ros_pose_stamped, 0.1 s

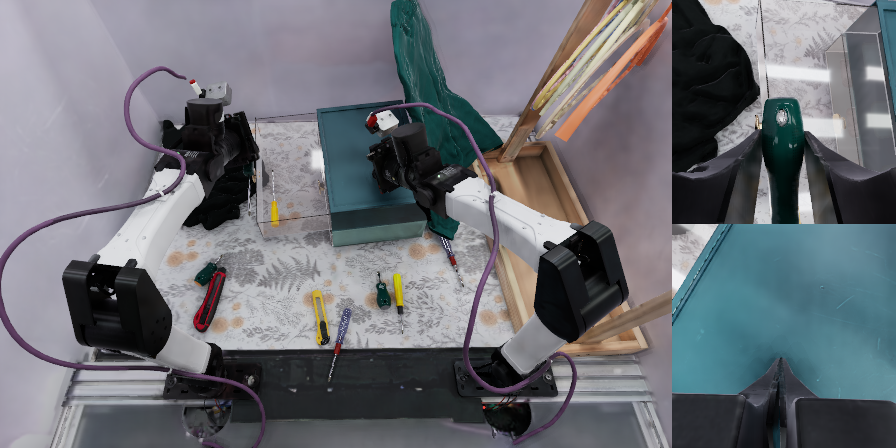R 412 -52 183, 73 44 -52, 53 -85 2, 0. L 449 232 233, 85 -10 -52, 3 -97 24, 30. Camera -129 21 853, 52 2 -85, -1 -100 -3
right_pose: {position: {x: 0.4125, y: -0.0516, z: 0.1828}, orientation: {x: -0.838, y: -0.245, z: -0.471, w: 0.125}}
right_gripper: {position: 0.0000}
left_pose: {position: {x: 0.4493, y: 0.2322, z: 0.2330}, orientation: {x: 0.870, y: 0.070, z: 0.478, w: 0.097}}
left_gripper: {position: 0.0303}

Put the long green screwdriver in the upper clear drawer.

right_pose: {position: {x: 0.3997, y: -0.0567, z: 0.1563}, orientation: {x: -0.860, y: -0.252, z: -0.427, w: 0.119}}
left_pose: {position: {x: 0.4772, y: 0.2114, z: 0.2159}, orientation: {x: 0.882, y: 0.146, z: 0.447, w: 0.022}}
left_gripper: {position: 0.0000}
